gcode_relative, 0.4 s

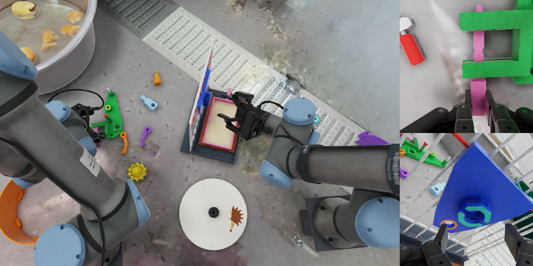R 409 -48 226, 61 71 -35, 67 -23 71, 66. L 371 458 15, 0 -1 -100, 4 -100 1, 16. Camera 43 84 973, 34 -6 -94, -8 -100 3

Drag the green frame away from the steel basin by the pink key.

T2 G91 G1 X-4.1 Y0.0 Z0.0 A0.0 B0.0 C0.0 S0.0
